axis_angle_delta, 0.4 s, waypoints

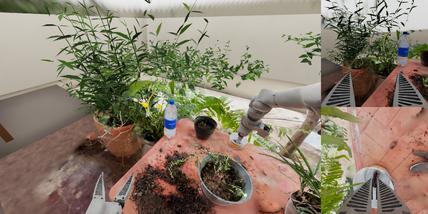R 643 -482 44, 23 -10 -97, -72 66 -23, 10. L 358 209 136, 99 0 -14, 0 -100 0, 119. Base. Camera 50 24 685, 84 0 -54, 0 -100 0

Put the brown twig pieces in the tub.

right position: 0.1 0.1 0.0; rotation: 0.82 -0.46 -0.35 0.3; gripper: 1.8
left position: 0.0 0.0 0.0; rotation: -0.60 0.76 0.24 0.2
base: 0.0 0.0 0.0
